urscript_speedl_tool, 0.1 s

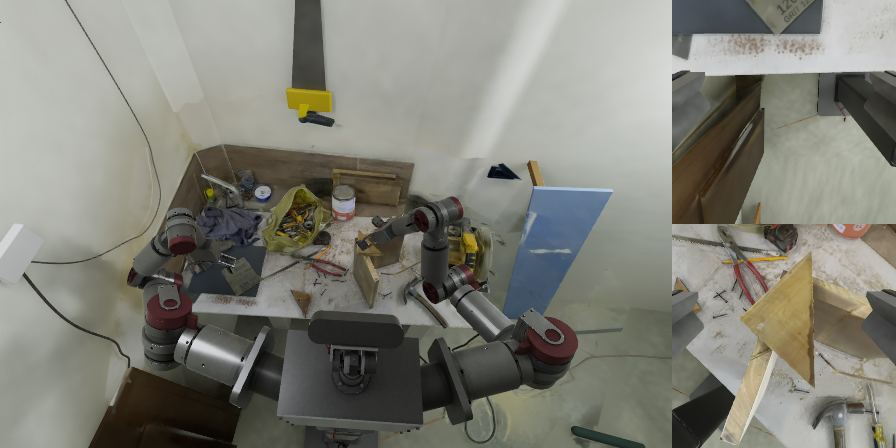R 104 1048 612, -31 87 38, 76 -1 64, 82. L -414 1141 529, 1 100 2, 100 -1 -9, 82. Camera 1441, -1 85 53, 100 1 0

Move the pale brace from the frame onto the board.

speedl(in_tool([0.003, -0.074, 0.004, 0.06, -0.01, 0.00]), a=5) # right
rq_move(1) # right
speedl(in_tool([0.000, 0.000, 0.000, 0.00, 0.00, 0.00]), a=5) # left
rq_move(2) # left
